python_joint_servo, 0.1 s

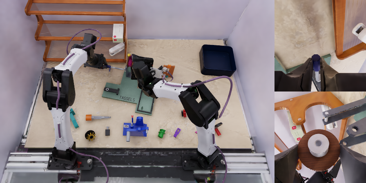R joints 41 116 72 18 35 111, 474 18 144, 93 6 -37, -38 8 -92, 70. L joints -9 125 101 -42 2 -86, 502 185 70, 38 -10 -92, 90 -20 40, 13. Camera -154 12 966, 48 -1 -88, 0 -100 1
right.servo_j([0.718, 2.018, 1.255, 0.311, 0.608, 1.942])
right.gripper.move(0.070)
left.servo_j([-0.150, 2.174, 1.754, -0.736, 0.041, -1.503])
left.gripper.move(0.013)

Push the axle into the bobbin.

right.servo_j([0.712, 2.016, 1.259, 0.312, 0.595, 1.937])
right.gripper.move(0.029)
left.servo_j([-0.153, 2.122, 1.725, -0.697, 0.030, -1.512])
left.gripper.move(0.000)
